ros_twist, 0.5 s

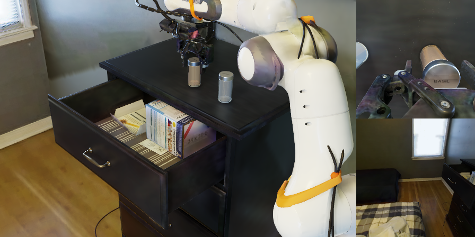R 655 -247 60, 1 0 -100, 100 1 1, 75. Camera -290 695 678, 63 -58 -52, -68 -74 0

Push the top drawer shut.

twist: {linear: {x: -0.002, y: 0.024, z: 0.097}, angular: {x: -0.06, y: 0.04, z: 0.09}}
gripper: {position: 0.075}
